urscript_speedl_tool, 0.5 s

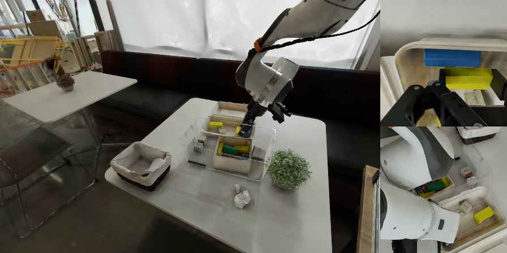R 202 509 693, -37 92 13, -34 -1 -94, 59. Camera 542, -4 56 83, 100 7 0

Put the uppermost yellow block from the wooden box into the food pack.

speedl(in_tool([0.000, 0.000, 0.001, 0.00, 0.00, 0.00]), a=5)
rq_move(203)
